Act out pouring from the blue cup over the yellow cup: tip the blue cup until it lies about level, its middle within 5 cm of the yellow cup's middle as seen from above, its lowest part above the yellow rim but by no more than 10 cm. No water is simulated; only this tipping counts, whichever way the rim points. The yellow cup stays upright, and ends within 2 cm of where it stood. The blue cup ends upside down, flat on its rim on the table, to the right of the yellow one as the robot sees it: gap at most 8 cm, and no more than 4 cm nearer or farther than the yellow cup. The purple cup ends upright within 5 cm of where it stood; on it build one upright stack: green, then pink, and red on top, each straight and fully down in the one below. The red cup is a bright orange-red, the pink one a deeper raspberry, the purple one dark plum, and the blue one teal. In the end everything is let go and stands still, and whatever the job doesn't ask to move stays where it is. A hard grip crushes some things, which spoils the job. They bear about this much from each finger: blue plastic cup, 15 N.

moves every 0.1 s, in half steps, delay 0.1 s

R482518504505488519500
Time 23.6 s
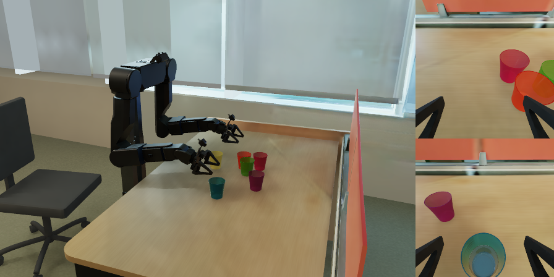C520 R511674630588534468465500406099e394674660 L549679737586539467464499407099e440674789

R467534508509476537500
R452528497503478531500
R445530497503484525500
R463526503504492516500
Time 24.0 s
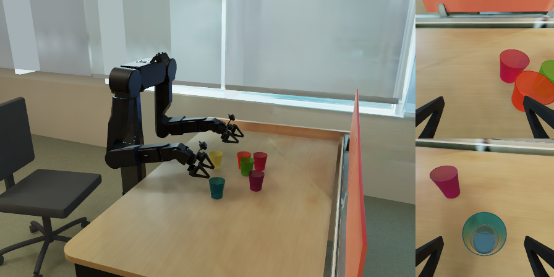C520 R504682632581556484481500402099e390672654 L549679737586539467464499407099e440674789

R485510499
R499496496
R499496498
R499496498
R499496498
hold
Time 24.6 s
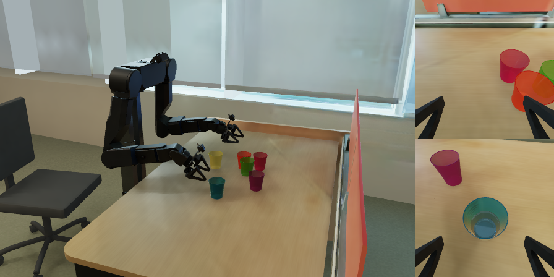C520 R502683633580558485482500402099e387671652 L549679737586539467464499407099e440674789

hold
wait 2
R515518494
R533536492
R546556492501502504495
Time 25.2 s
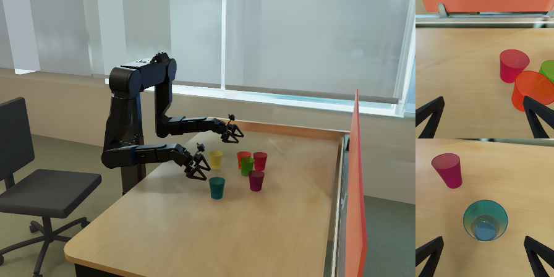C520 R504686630581557484481499402098e390671652 L549679737586539467464499407099e440674789

R556556494501500502495
R556554503503498501495
R551558505501498504495
R535538508501498504495
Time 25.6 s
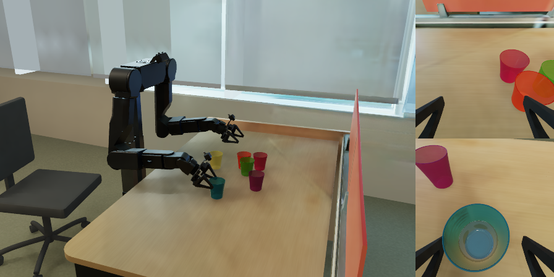C520 R512694628581556483480499402090e395672651 L549679737586539467464499407099e440674789

R518520513503498503495
R510506511503498501495
R510504511503498501495
R510504511500498500495
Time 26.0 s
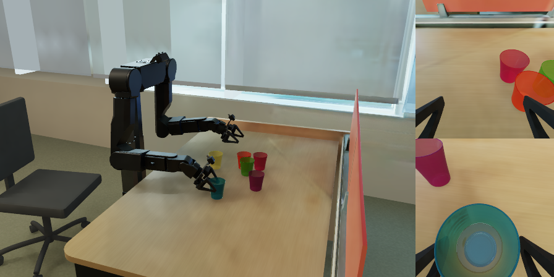C520 R513696628580557483480499402082e398672650 L549679737586539467464499407099e440674789

R510504511500498500495
R510502511503498501495
R507500506500500500495
R504498500499500498495
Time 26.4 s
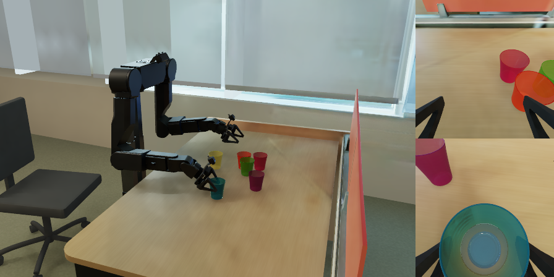C520 R514696629580558484481500402075e399672651 L549679737586539467464499407099e440674789

hold
hold
hold
R500474506503500501495
R500446511503500501508
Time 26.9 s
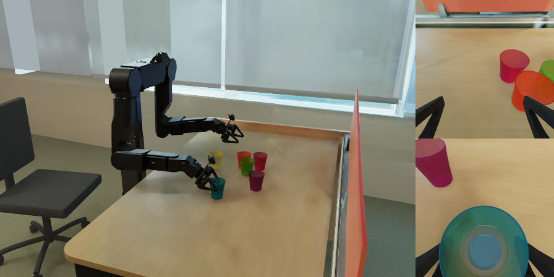C520 R514696629579560484481499402074e399672652 L549679737586539467464499407099e440674789

R504424552511498496500
R513408591521498488500
R515420622529498487500 L483486500483500513500
R511436633532498488500 L464474501466502523500
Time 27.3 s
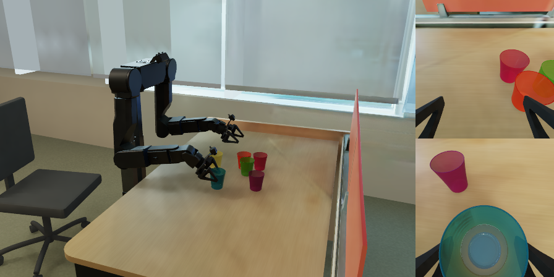C520 R516684644579561492481512403074e402674659 L548680737583543464464492407099e439674789

R500450628531498493500 L458456507460500523500
R496458627532498495500 L449464502457498529500
R500454626531498493500e503502559 L453466500457498527500
R500452626531498493500e505500547 L452466498455498527500
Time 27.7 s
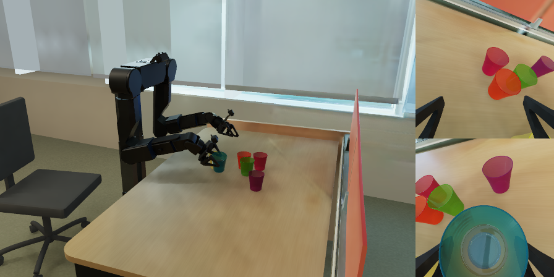C520 R518677669581559505480535409074e406676676 L539672736573545449468456416099e434674787

R497454629528494494500 L455474504457498529500
R496456627533498496500 L455476500457498527500
R497468584522498496500e503498525 L473488502478496515500e477498496
R495472562522500496500e501500497 L472490500477498517500e476498494
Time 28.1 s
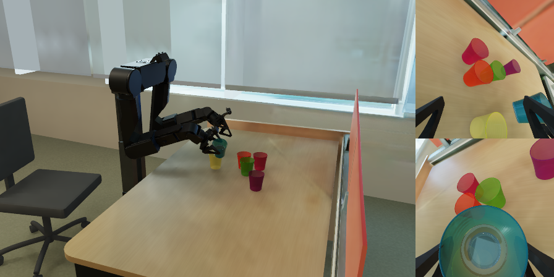C520 R519670694581555519483554417074e408675686 L532668736566542438479430431099e429674783

R491488521509498497500e495504470 L475494496483502513500e483498495
R500472545521500494500 L474490505480498514500
R502468557544498492500 L460490496463500527495
R501474536536498493500e500500496 L472494500477498517495e471498474
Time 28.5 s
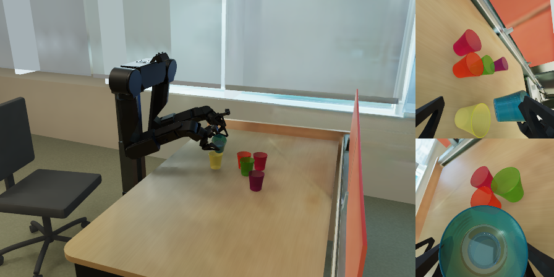C520 R520666704582547532487571431074e408675686 L526666734558537427490415448096e426674780

R494494513533504498500e490502480 L471494498475498518500
R490498514546498498500 L464492496465498526500
R496492508531500497500e490502491 L473494497478498515500e473496474
R498498505536504499500e487500494 L471496498477498517500
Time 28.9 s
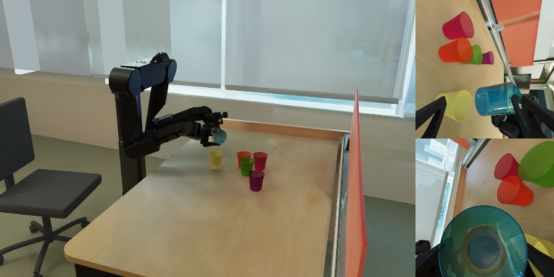C520 R520664709583534544489588453074e408675685 L521664733553530421502406466094e421674776

R491504505523498500500e487502477 L478498499481500513500e481496484
R494508502528502500500 L473496497477498517500
R496504500523500500500e486500497 L480498497482498515500e482496496
R495514498533504503500e479500501 L473496497477496517500
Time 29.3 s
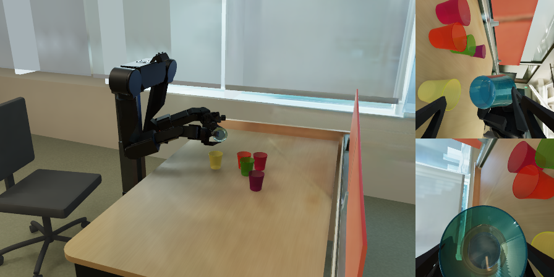C520 R520662712582522552492596473074e407675685 L517663732550523417512403481094e418673773

R495506498526502501500e483500500 L475498496483502513495e481494505
R491518488506504504500e486500503 L491502503495498504495e487496518
R493514486e489502487 L494502502e494498519
R492506496523502500500 L478500499487502511500
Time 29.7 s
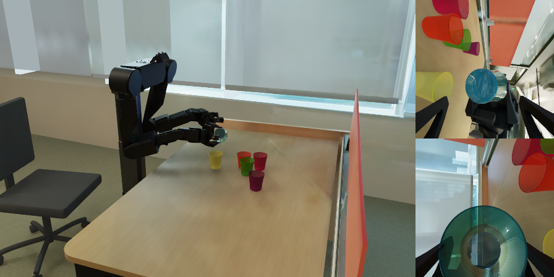C520 R521663712583519553491598480074e406675685 L515663732550519416516402487089e416672773

R492504501523498500500e485500495 L481500501487502511500e484494508
R495514498531502503500e482500504 L475500503481498518500
R493508498524500502500 L478498499484500514500
R494520489504504505500 L491502503495498504500
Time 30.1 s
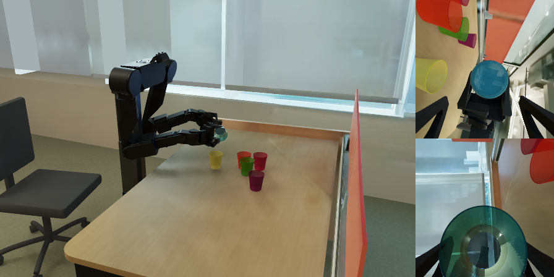C520 R520662715581506558493600500074e405675685 L511662731547513413525403499089e414672774

R493516486500504504500 L494500500
R493508488 L496504501
R493508488 L496504500
R493506488 L496502500
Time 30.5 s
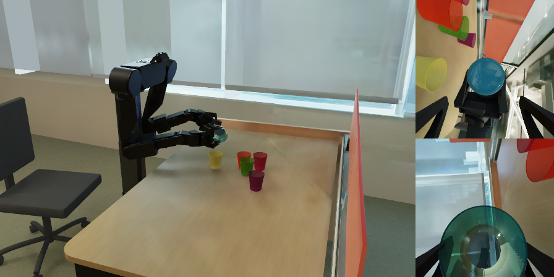C520 R520663714581507558492600500074e405675685 L511662731547513413525403499089e414672774

R495506491 L496502500
R496502495
R499498496
hold
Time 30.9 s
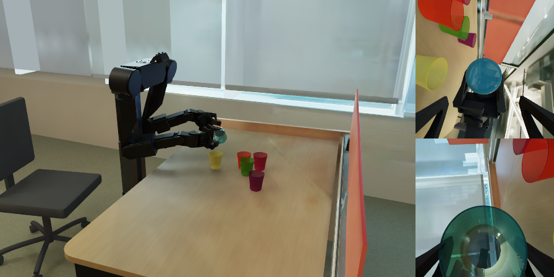C520 R519664714582508557491600500074e404675685 L511662731547513413526403500089e413672773

R499496498
R499496498
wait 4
L510504486500500500495
L520506469500500500495
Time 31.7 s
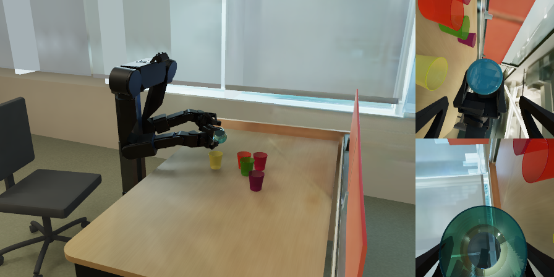C520 R519664714582507557491600500074e404675685 L511662731548513413526403500087e414672773

L530506455500500500495e535510515
L537502446499502498495e549512522
L531504452503508497495
L537508463503504497495
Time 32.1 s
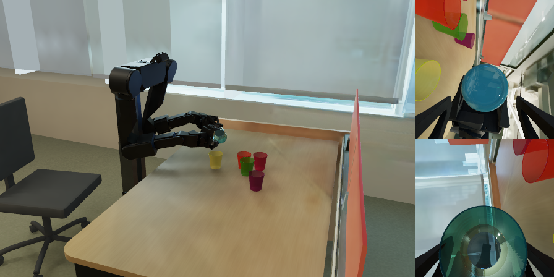C520 R519664714582507557491600500074e404675685 L515664722548512413527404502078e417673773

L527504475503502497495e538508516
L515500488501502497495e525504521
L506500500503506497495
L508504504506502498495
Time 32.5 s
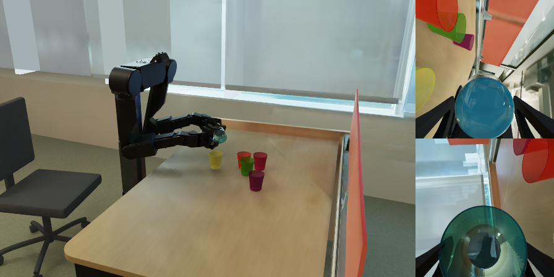C520 R519664714582507557491600500074e404675685 L518664719548512413527404502071e421674774

L508502504504502499495
L508500504503502497495
L509500501503502497495
L506500498502500499495
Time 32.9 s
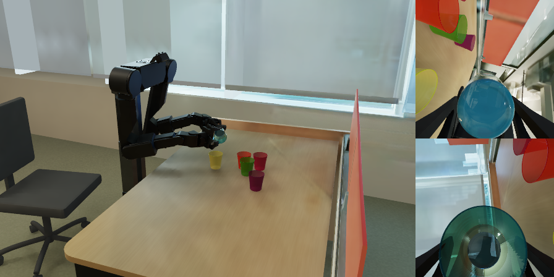C520 R519664713582508557491600500074e404675685 L518665720548513413526403500062e422674775

L504500499
hold
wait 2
L502498499500500500495
L502498499500500500495
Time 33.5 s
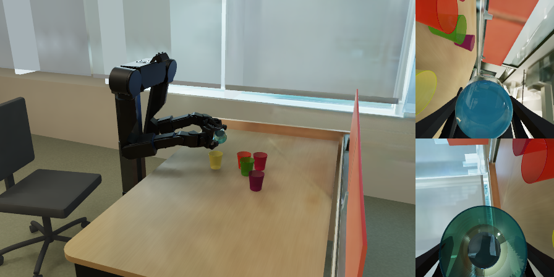C520 R519664713582508557491600500074e404675685 L519665719548513413526403500061e422674775

L500498500500500500495
L500498500499500498508
hold
hold
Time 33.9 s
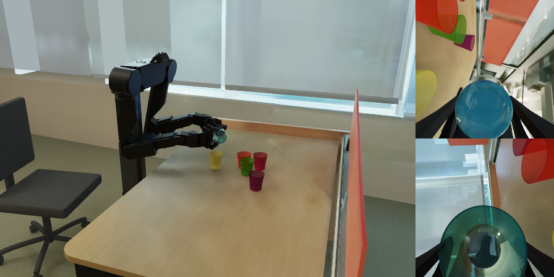C520 R519664713582507557491600500074e404675685 L519664719548513413526403500061e422674775

hold
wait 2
R500500500500500500519
R500502500500500500519
R500504500500502500512
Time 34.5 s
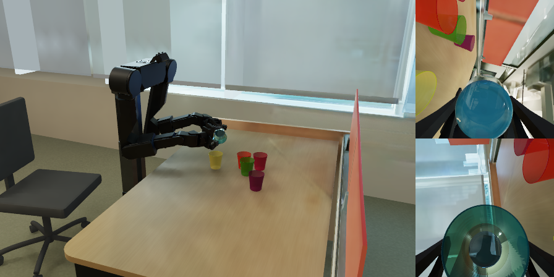C520 R519663713582507557492600500092e404675685 L519665719548513413526403500061e422674775

R500504500
R498508501
R498506501
R498506501
R475502484
R451500467
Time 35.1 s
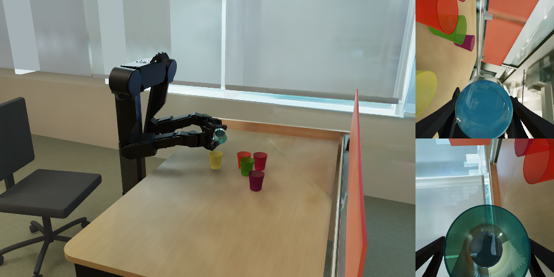C520 R517663713582507557491600500092e399675681 L519665719548513413526403500061e423674777

R423496435494502500500e424498428 Le509498529
R410492414487502499500e411492405 Le509498537
R421490397457500494500 L485514482524516489500
R441490392444502493500 L477522462539524479500
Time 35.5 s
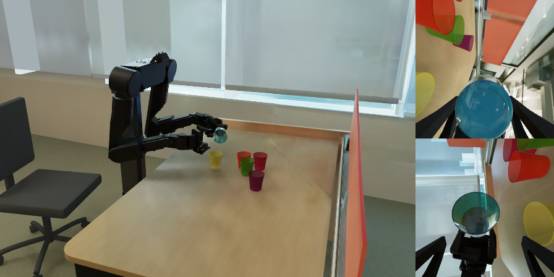C520 R502665699582516555489599488092e388673669 L519666719547518413523403492061e426674781

R464486385429502488500 L469514445541534472500
R471494381424502490500 L474512446545534466500
R475492388426502491500 L480502439543534465500
R478488389426502489500 L479498437541536466500
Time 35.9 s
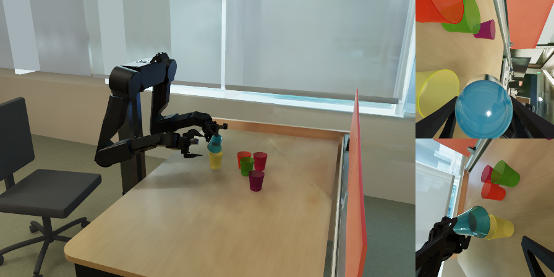C520 R494667676584538540492579440092e380667647 L513673709532541415498410456061e437673790

R478488389426500489506 L477500438541536466500
R478492389424502492506 L476504441543534465500
R476496389425502494505e467446429 L475504439543534465500
R470500396428502495500e461444442 L473506438541536468500
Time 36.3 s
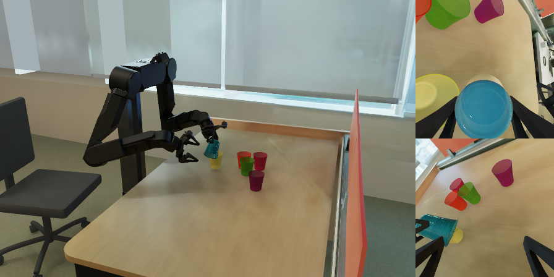C520 R490666651587548510496529404098e374656628 L508676697525565428461439431061e458671791

R473504405439504497500 L477516443542536470500
R477508421449502500500 L478528446544534469500
R489504453472502500500 L480542452546532470500
R493510481495502504500 L477548451545534473500
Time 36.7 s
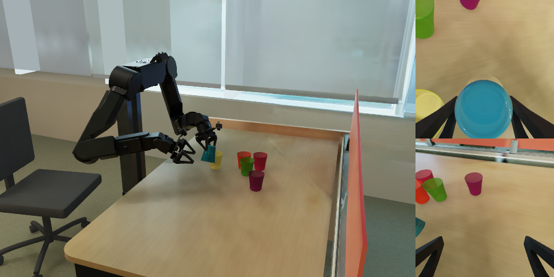C520 R486666639588547495495500400099e369649622 L504682689527582449435477428061e475668783

R500504494 L483554455540530475500
R500502496 L483554453534528477500
R500502496 L485534465519518487500
R500502494 L494510477503508497500
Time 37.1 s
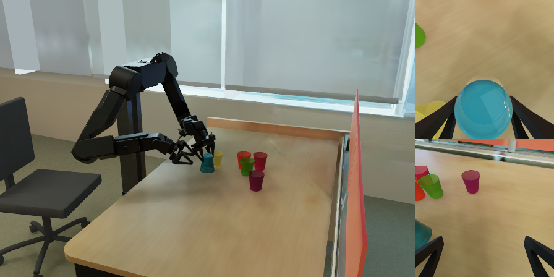C520 R486666639588547495495499400099e369648621 L501691684532588464423501436061e482665777

R500502494 L500496487
L501492487
L501494487
L501494487
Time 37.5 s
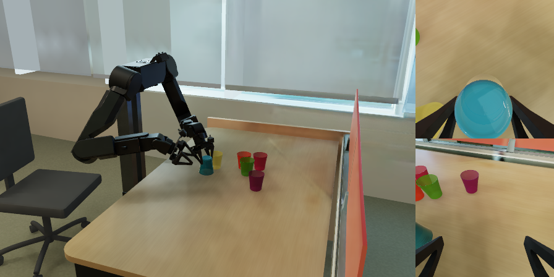C520 R486666638588547495494500400099e369648621 L502690684532587463423501436061e483665776

L500494489
L497496492
L496498495
L499498496
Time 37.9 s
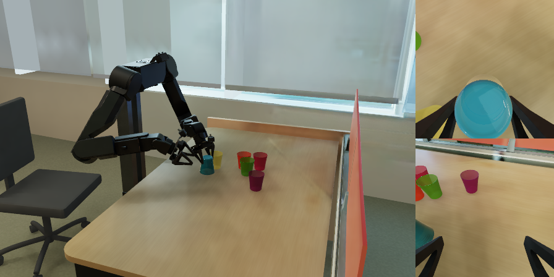C520 R486666638588547495494500400099e369648621 L502690683532587462423501436061e483665775

hold
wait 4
L500518500
L500536500
L496544506
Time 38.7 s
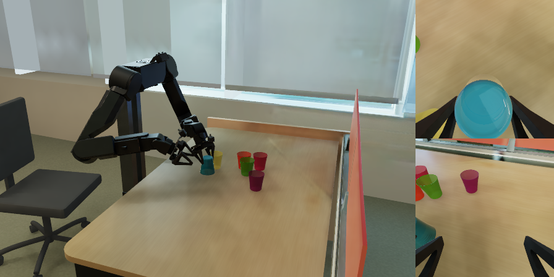C520 R486666638588547495494500400099e369648621 L503691682534585460423501437061e483665775

L491542510504498505500
L486530509504498505525
L488520509503500503525
L489514506501500504516
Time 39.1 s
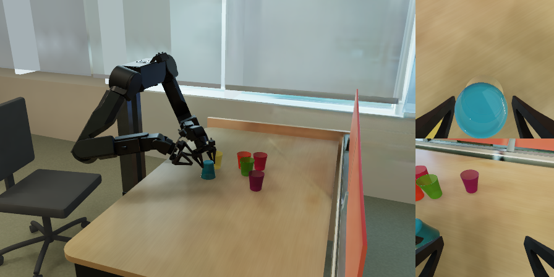C520 R486666638588547495494500400099e369648621 L503694682533586460423501436085e482665776

L491514510
L489514510
L489514510
L492512507
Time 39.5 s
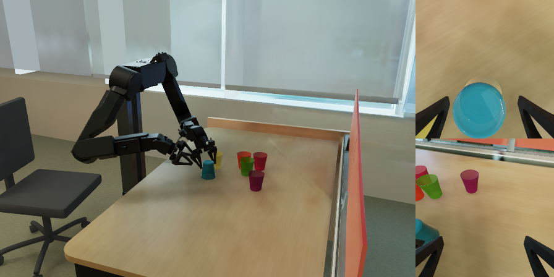C520 R486666638588547495494500400099e369648621 L502695682532586461423500437086e482666776

L498508505
L500506504
L500504504
L500502504
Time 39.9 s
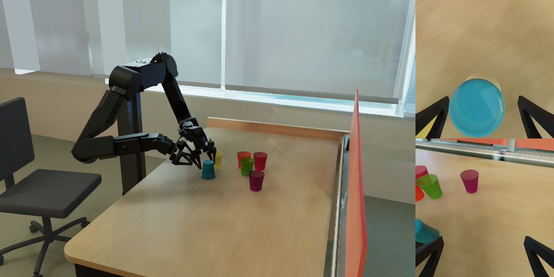C520 R486666638588547495494500400099e369648621 L502696682532586461423500436086e481666776

hold
hold
L501474504495500493500
L501446502490500489500
L516410503484510487500
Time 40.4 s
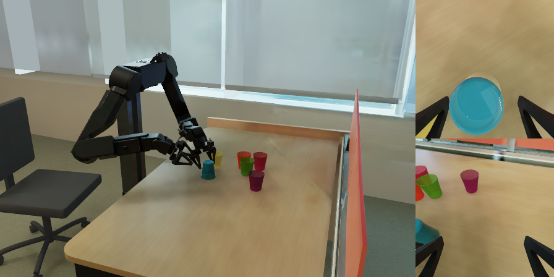C520 R486666638588547495494500400099e369648621 L501692682534585459423500436086e483665777

L536394512484520487500
L594414523496534489505
L632434523507544489505
L663462531517542487506
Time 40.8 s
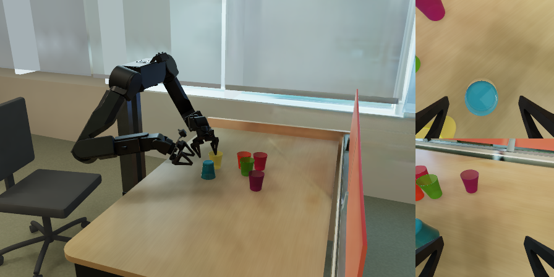C520 R486666638588547495494500400099e369648621 L513678683519583448406500466091e497653783

L657490533522542496500
L657502533526540495506
L660504535526540497500
L649510534525536499505
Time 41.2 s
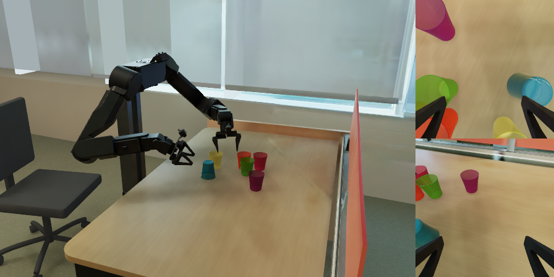C520 R486666638588547495494500400099e369648621 L537677687500590456400502505097e515634783

L645518534525530499500
L596536518518518502500
L559546497511506500500
L519534495506504500500
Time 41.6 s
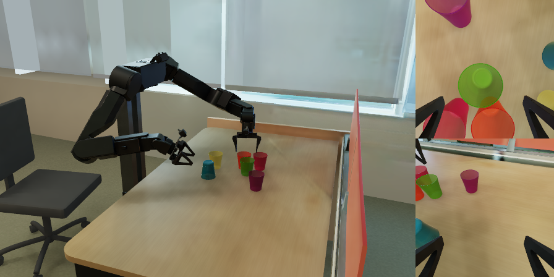C520 R486666638588547495494500400099e369648621 L553684691493594465402500518099e523623776

L510512498
L507492495
L505488492
L505490492
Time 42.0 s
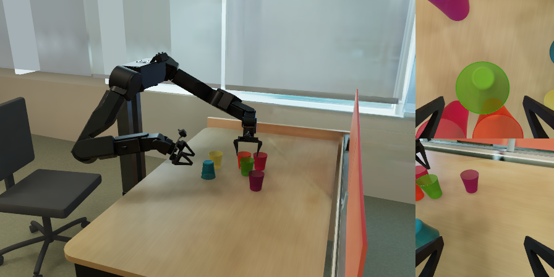C520 R486666638588547495494500400099e369648621 L553686692493594466402499518099e523623774

L505490492
L505490492
L504490492
L502494495
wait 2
